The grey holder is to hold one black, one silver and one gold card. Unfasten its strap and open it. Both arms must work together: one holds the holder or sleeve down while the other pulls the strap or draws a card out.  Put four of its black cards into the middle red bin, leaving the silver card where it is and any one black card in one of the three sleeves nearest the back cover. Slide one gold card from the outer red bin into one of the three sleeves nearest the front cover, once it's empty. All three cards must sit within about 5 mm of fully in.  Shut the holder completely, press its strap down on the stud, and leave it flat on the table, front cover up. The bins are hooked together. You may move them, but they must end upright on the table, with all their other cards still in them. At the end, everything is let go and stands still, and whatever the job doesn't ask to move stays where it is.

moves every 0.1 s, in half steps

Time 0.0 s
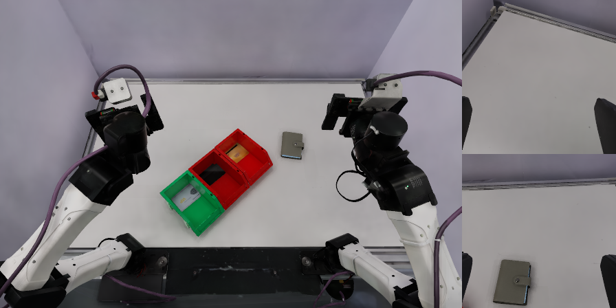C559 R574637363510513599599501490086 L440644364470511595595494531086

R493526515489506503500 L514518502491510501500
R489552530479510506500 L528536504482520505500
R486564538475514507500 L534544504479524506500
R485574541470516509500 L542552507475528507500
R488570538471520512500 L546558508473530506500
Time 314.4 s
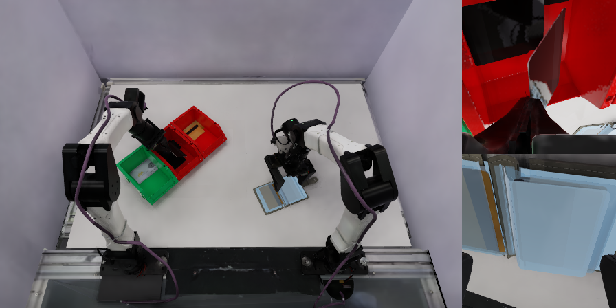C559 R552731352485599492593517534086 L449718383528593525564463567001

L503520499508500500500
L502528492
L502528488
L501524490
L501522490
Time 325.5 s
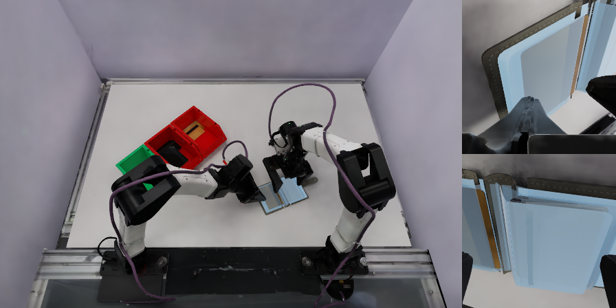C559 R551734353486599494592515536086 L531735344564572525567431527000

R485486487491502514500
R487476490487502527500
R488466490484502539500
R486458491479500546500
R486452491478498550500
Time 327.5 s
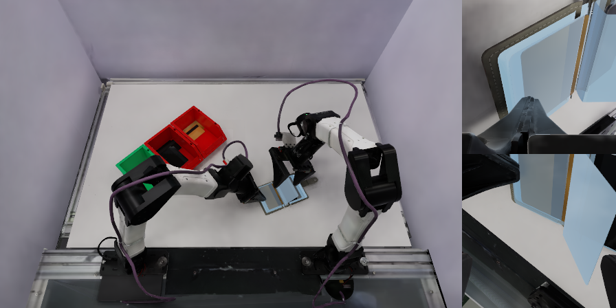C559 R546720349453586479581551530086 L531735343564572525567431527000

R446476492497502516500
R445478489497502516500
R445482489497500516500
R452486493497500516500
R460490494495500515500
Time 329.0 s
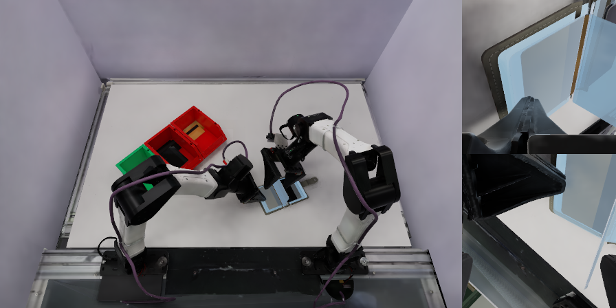C559 R538718346447582477577557528086 L531735343564572525567431527000

R500494506
R501496504
hold
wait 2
L491484495
L481466492500498500500
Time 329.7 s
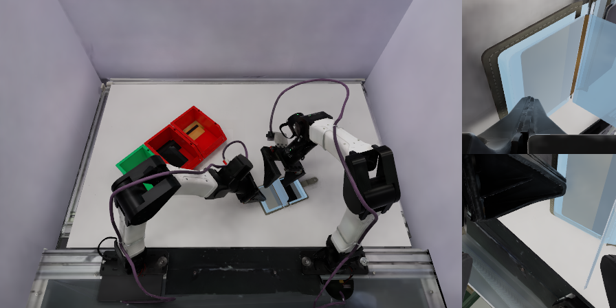C559 R538718347447582478577557528086 L531735343564572525567431527000

R488504492501500498500 L463450484505498491514
R474506488501500496500 L444434478508498480512
R465512485 L447426488518498464511
R460520481 L468414509527496448500
R464528482 L490406526533496435500
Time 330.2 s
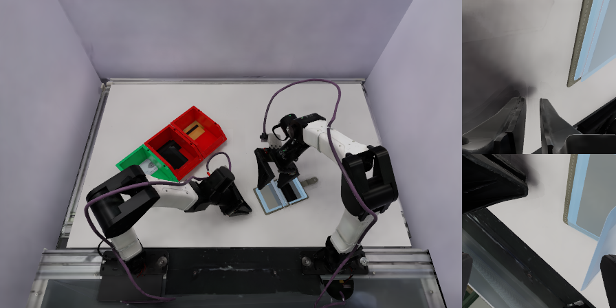C559 R533718345448582478577557529086 L517736332566572523565430530012

R469534480 L499398535537496430500
R504518495507502483500 L513400540534496439500
R537500509513502471500 L526400544530498451500
R571504526516502463460 L536400547527498460500
R590508534519502460460 L539402550526498464500
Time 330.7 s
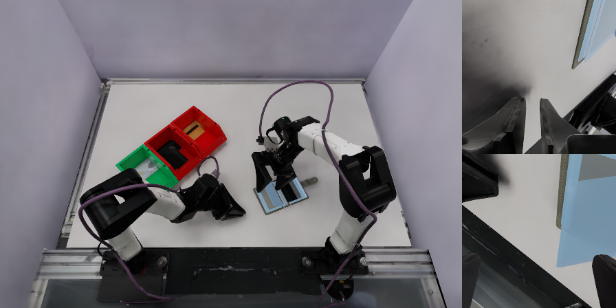C559 R533721346456587480582549530061 L512736331574562526556421527012

R583510528517502465460 L539402550526496464500
R588524525515498467460 L537402549526496464500
R585532524513496471460 L536406547525498466500
R583536524513494473473 L534414538522498469500
R566532516509494478500 L531434528518500476500
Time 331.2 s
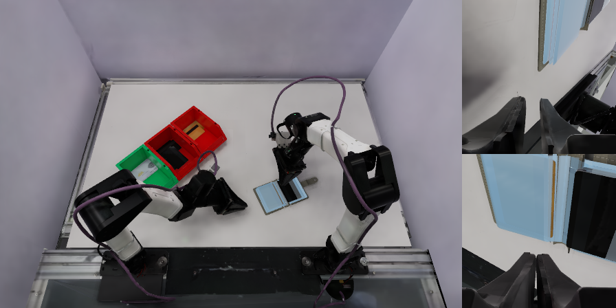C559 R546724351469594488589534531000 L514729335579553531548415523012

R558536510508494480500 L528454519514500483500
R550538507506494481500 L521468515510500488500
R551540505504494480500 L512480508506500494500
R549538505503496482500 L505494504
R543536503503494484500
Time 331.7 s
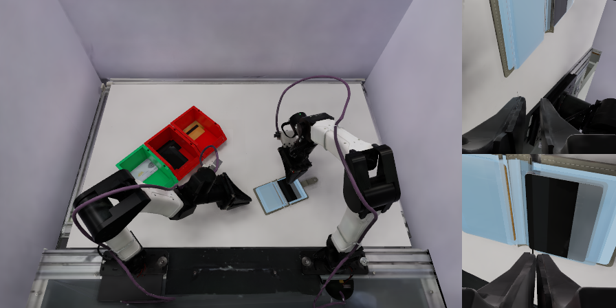C559 R552726354475596491591526533000 L517724337582546534542411518012

R540534500502496486500
R536532499500496485500 L501504498
R536532499500496485500 L501504498
R536532499500496485500 L498504499
R532530497500496487500 L497504501
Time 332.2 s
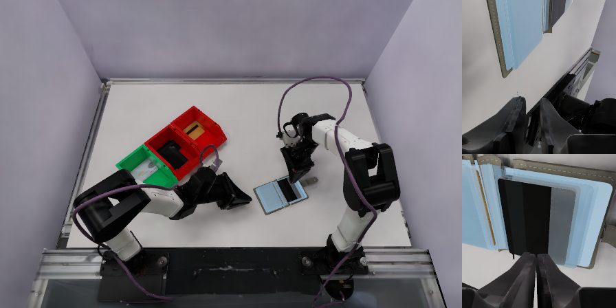C559 R556728356479597493592523533000 L517723337583545534542411518012

R527526494499496489500 L498504499
R524524491499496491500 L499506497
R520522489499496491500 L498506499
R520522489499496491500 L497506501
R520520489499498491500 L497504501
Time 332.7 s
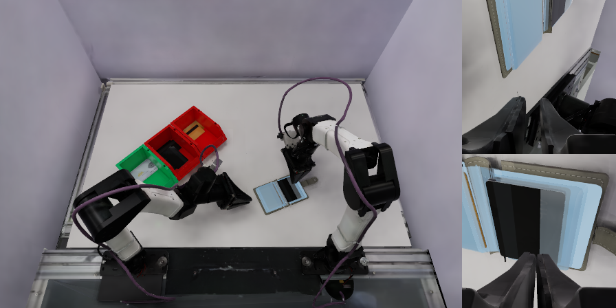C559 R557729356480598493592521534000 L517723337583545534542411518012

R518516491498498493500 L498504499
R511510497 L498504499
R504504501
R500502500
hold
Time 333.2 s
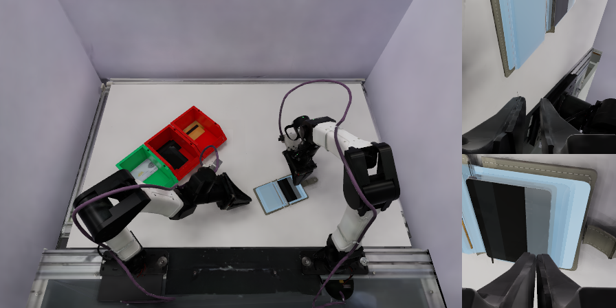C559 R559732355483598492592518535000 L517724337582546533542411518012

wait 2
L519506508494500513495
L537512516489502528495
L554518523483502541495
L552538514480502552495
L531568501476502557500
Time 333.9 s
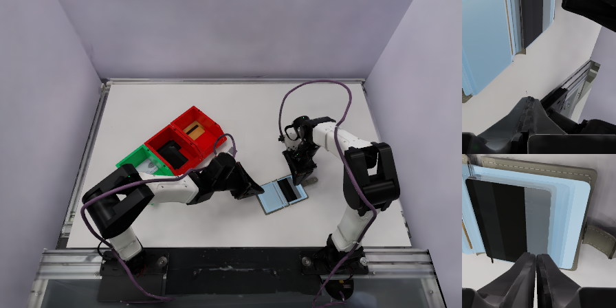C559 R559732355483598492592518535000 L529719344577556531551417522000

L514586494476502556500
L493580489482502545500
R489500495504500489540 L485574487488502532500
R481498492509502478540 L485564487493502521505
R483498493509502478540 L493548489498504512500
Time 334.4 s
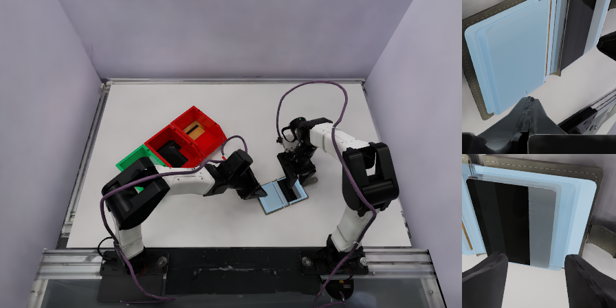C559 R558732353488599492592514536040 L531728344565572526566430529000

R480494496512504476514 L497540491500504508500
R488492505516508476510 L498530493501504504500
R489490507518510474500 L497528495501504504500
R489490507517508478500 L498528493
R494494506513508485500 L498530493
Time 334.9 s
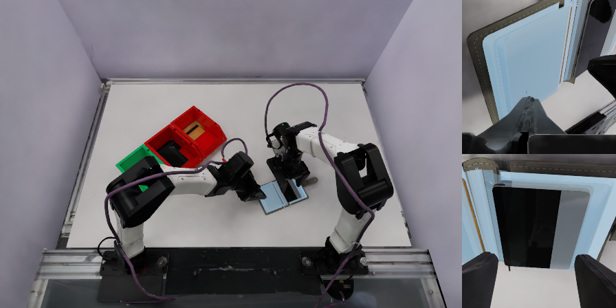C559 R554733352501600495593501538051 L531731344563573525567432530000

R501500511511508491500 L498530493
R503506511511508493500 L498532493
R501504509510506495500 L496530492
R500500508509504497500 L494528492
R497496510507504498500 L492526491
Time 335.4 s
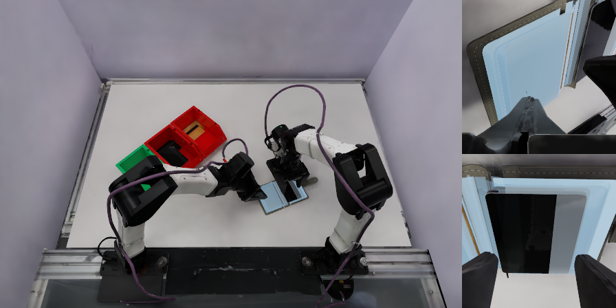C559 R554734351504600497593497536051 L532732344564573526566431529000

R497494510507504498500 L493526489501504504500
R497494510507504498500 L491526489501504504500
R497494510507502498500 L491526489501504504500
R497494510506502500500 L490520491
R498494508 L492514493
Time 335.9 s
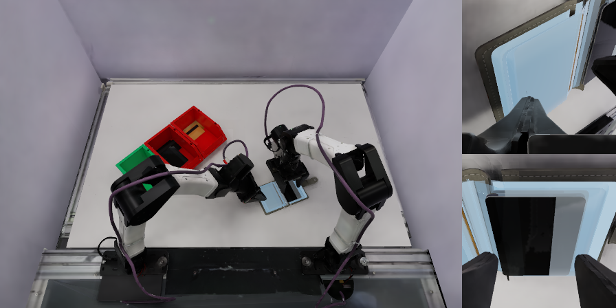C559 R554734352505600499594496535051 L532734344564573525567431528000

R498494508 L493510496
R498494506 L494510494
R499494504 L494510494
R499494504 L493508496
R499494504 L493508496
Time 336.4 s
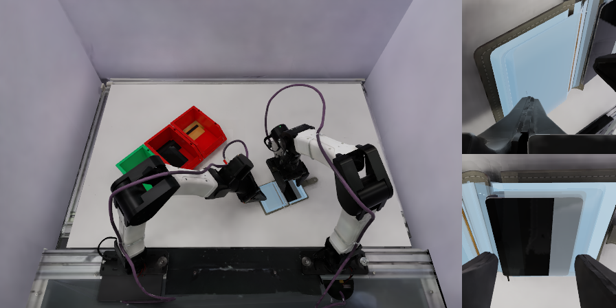C559 R554734352505600500594496534051 L532734344564572526567431527000

L493508496
L493508496
L493508496
L493508496
L495508496
R501502503501500498500 L495508496
R503506503 L495508496
R503510503 L495508496
R503514503 L495508496
R504518501 L495508496
R504522499 L495508496
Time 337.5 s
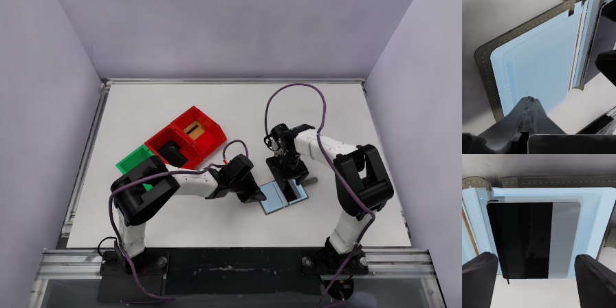C559 R554734354504600502594496534051 L532734344564572526567431527000

R506522495 L495508496
R507520492 L495506496
R507520490495500494500 L495506496
R510520488494500494500 L497504497
R510520487494500494500 L497504497
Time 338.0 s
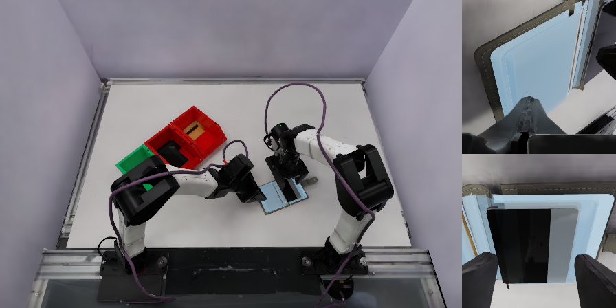C559 R554734355504600503594495534051 L532734344564572526567431527000

R509520486493500496500 L497504497
R507520485493500496500 L497504497
R505516489495500496500 L497504497
R504510495 L497504497
L497504497
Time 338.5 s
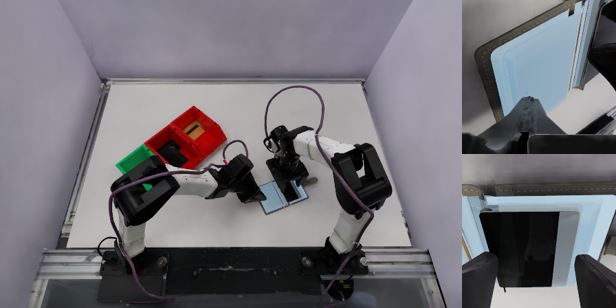C559 R554736353506600501594494534051 L532734344564572526567431527000

L497504497
R501502496 L497504497
R501502496 L497504497
R501502496 L496504499
R501502496 L497504497
L499504497
R501502496 L496504499
L498504499
L498504499
R499502496 L496504499
R497502495 L499504497
R494502494497500501507 L498504499
R492502493497500501507 L498502499
R490502493497500503508 L498504499
R484504491 L498504499
R484504491
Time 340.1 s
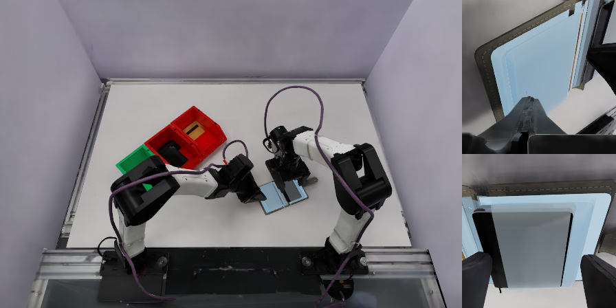C559 R555736353508600503593491534059 L532734344564572526567431527000

R482504490496500505500 L498502499
R484504491496500507500 L499504497
R484504491496500507500 L498502499
R484504491496500507500
R484504491496500507500
R484504491496500507500
R484504491496500507500
R484504491496500507500
R484504491496500507500
R484504491496500507500
R484504491496500507500 L499502497
R484504491496502507500 L498502499
R482502490496502507506
R482502490496502507506
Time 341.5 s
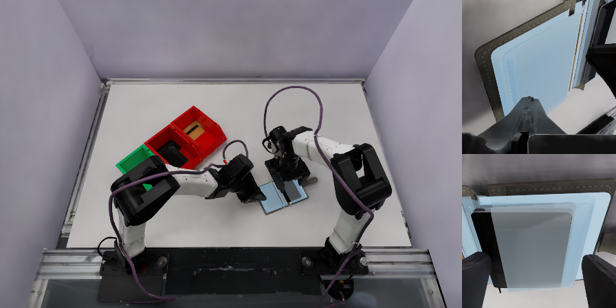C559 R555736353509600503593490535063 L532735344564572526567431527000

R480502490496500507511
R481500492496500507507
R483500493496500507505 L498504499
R486496498496502507500 L499504497
R486494498498502508500 L498502499
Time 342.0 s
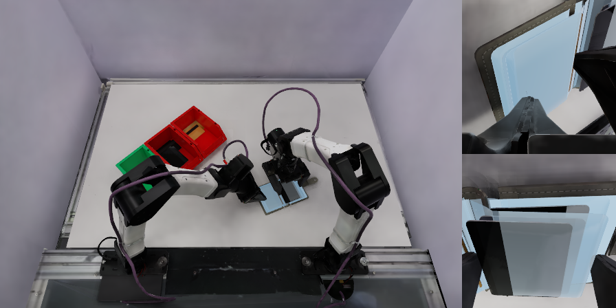C559 R554737352508600502593492535072 L532735344564572526567431527000

R488492498498502508500
R491492501
R493492502
R493492502
R493492502
R495492503
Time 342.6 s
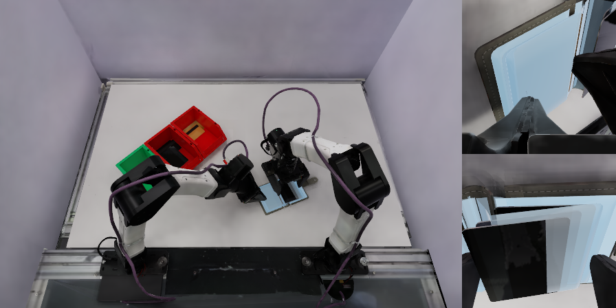C559 R553737352507600501594493534072 L532735344564572526567431527000

R495494503
R494496505
R498496506
R498498506
R498498506
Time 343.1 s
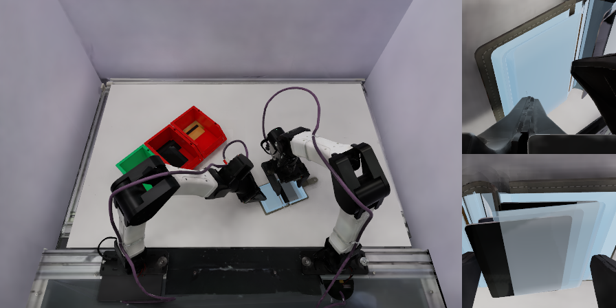C559 R553736352506600500594494534072 L532735344564572526567431527000

R498498506
R498498506
R499498504
R499498504
R499498504
R499498504
R499498504
R499492504501498503506
R499484504501498503506
R499466504500498506500
R501450503500498508500
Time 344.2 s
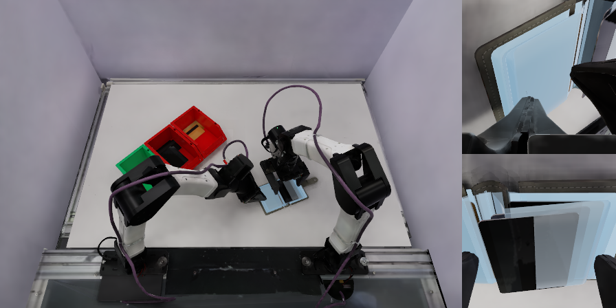C559 R551734352501600500594499534078 L532735344564572526567431527000

R524458505495498515460
R549474505490496518460
R568494504486496519460 L496488499501500496514
R566506502485492516460 L496474499502500492512
R551510499485488514465 L494466498504500489511
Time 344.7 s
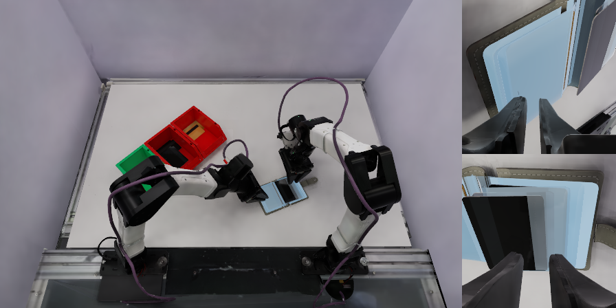C559 R557729356485599498595515529009 L531733343565571526566430526011

R533510494489484507483 L492474498502500492500
R524512491489486501500 L505468506508500480500
R517514484491488495500 L523452520515498465500
R517514484492490493500 L533440527521498454500
R519516485492492491500 L539434531522498448500
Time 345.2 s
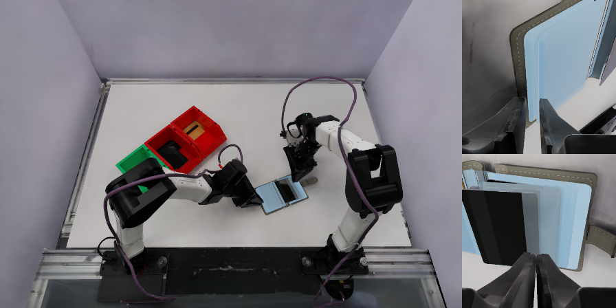C559 R558729357479598496592521532000 L528736340567569526564428526011

R519516485492492491500 L544430533521498446500
R519516487492494491500 L548426536524498443500
R518512489494496492500 L548426534520498448500
R515508492496498492500 L548426534520498456500
R512504495498500493500 L542426534518498464500
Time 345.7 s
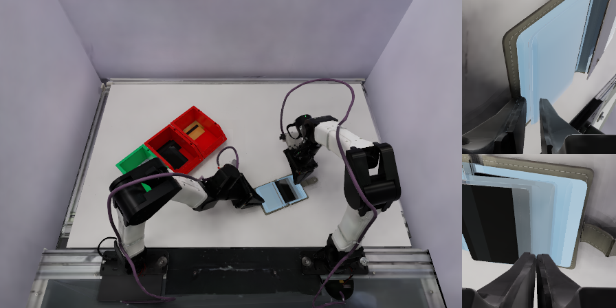C559 R559731356482598493592520535000 L529736341576559528554419524011

R508502496 L540428533516498467500
R503502497 L538428533516498469500
L538428533516498469500
L536428532515498471500
L535428530515498471500
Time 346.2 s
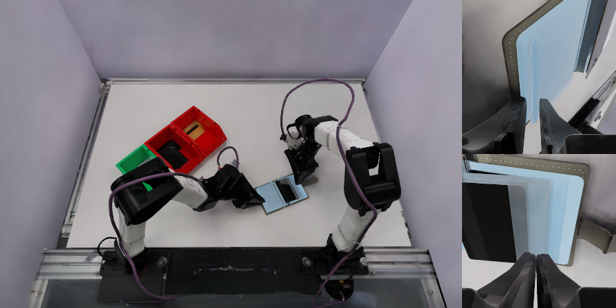C559 R560731355484598492592518535000 L529736341577558528553418524012

L535430530517498474500
L535432528517498474500
L533432527517500474500
L532436525516500476500
L528442523515500479500
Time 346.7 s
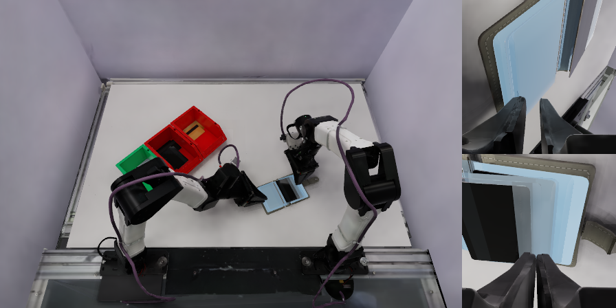C559 R560731355484598492592518535000 L532732342579552531548415522012

L522454517511500485500
L512470510507500490500
L505482504504500493500
L499490502
L498494499
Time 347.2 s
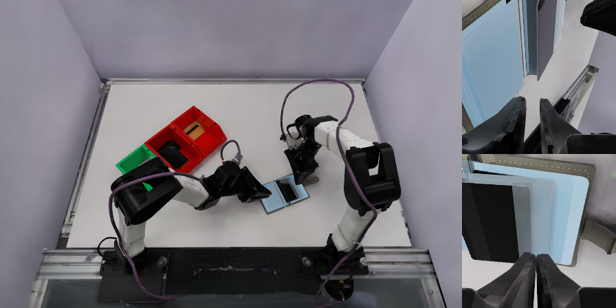C559 R560731355484598492592518534000 L534727344583546533542411518012

L496498499
L497500497
L497502497
L495504496
L495506496
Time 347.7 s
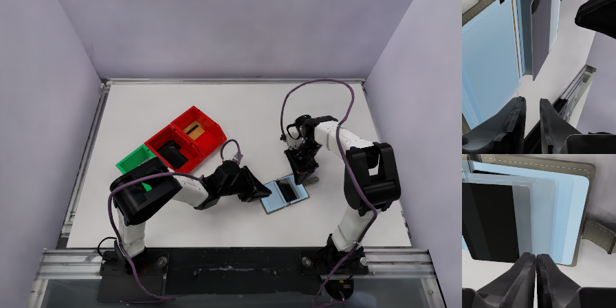C559 R560731355484598492592518534000 L534727345583545533542411518012

L495506496
L495508496
L497508495
L497508495
R498512499 L510514501501500498500
R496524499 L521522507503500490500
R496522501 L521520507503500490500
R496520507 L529528507503502490500
R496516513506502502500 L531522508504502489500
R496514513508500502500 L535514509506502487500
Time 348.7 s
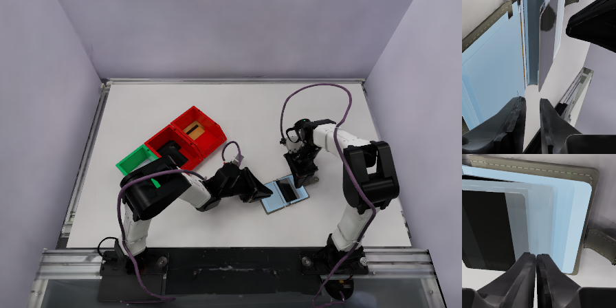C559 R561735354484598490593518533000 L536730346584542534538409517012

R496518511506500502500 L536510511505502489500
R496518511 L538502512505502489500
R496516513 L536496511505502491500
R496514511 L533502508504502493500
R496514511 L530512505
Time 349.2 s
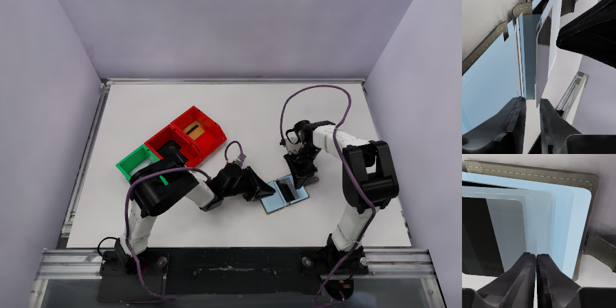C559 R561736353484598490593518533000 L539731348586538535535408516012

R496514511 L530514503
R496514511 L527512502
R496514511 L523508499
R496514511 L521504498
R496512511 L519504500
R496512511 L519504500
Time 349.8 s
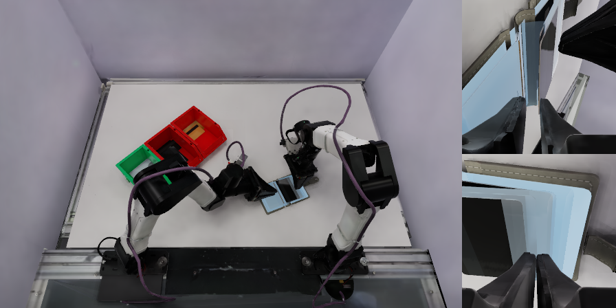C559 R561736353484598490593518533000 L540732348586538535534407516012

R496512511 L519506500
R496512511 L517504499
R496512511 L509504499
R496512511
R496512511
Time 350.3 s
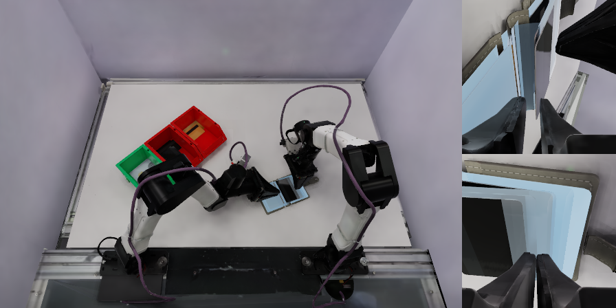C559 R561736353484598490593518533000 L542733348587536534533407515012

R496512511
R496512511
R496512511
R496512511
R496512511 L503504503
R496512511 L507504504
R496512511 L511504505
R496512511 L511506505
R497512510 L511506504500500500500
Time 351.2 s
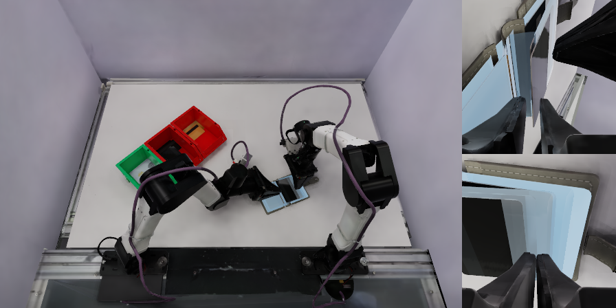C559 R561736353484598490593518533000 L544733349587535534533407514012

R496512511 L511506504
R496512511 L508506502
R496512511 L504506501
R496512511 L501504498
R496512511 L499504497
R496512511 L499504497
R496512511 L499504497
R496512511 L499504497
R496512511 L499504497
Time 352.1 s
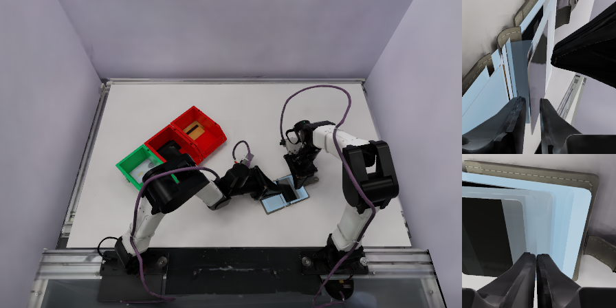C559 R561736353484598490593518533000 L545733350587535534532406514012

R496512511 L499504497
R496512511 L498504499
R496512511 L498504499
R497512510 L498504499
R496512511 L498504499
R496512511 L499504497499500502495
R496512511 L498504499499500502495
R496512511 L498504499499500502495
R496512511 L500500500500500500496
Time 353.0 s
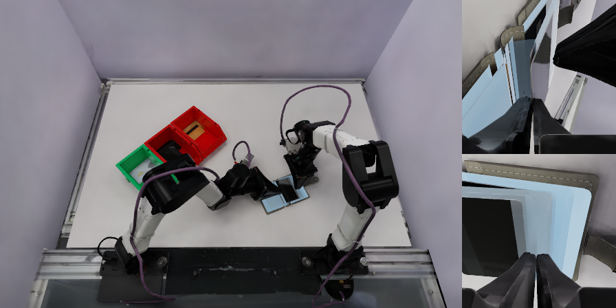C559 R561736353484598490593518533000 L545733349587535534533407514003

R496512511
R496512511
R496512511
R496512511
R496512511 L498502499500500500505
R496512511
R496512511
R496512511
R496512511
R497512510
R496512511
R496512511
R496512511
R496512511
R496512511
R496512511
R496512511
R496512511 L492500498
R496512511 L487496496499500502500
R496512511 L479494493
R496512511 L474492490
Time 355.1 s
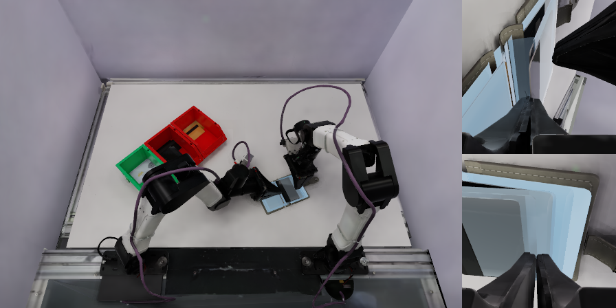C559 R561736353484598490593518533000 L545733349587535534532406514001

R496512511 L463490484
R496512511 L458488481
R496512511 L456488480
R496512511 L460488481
R496512511 L465488485
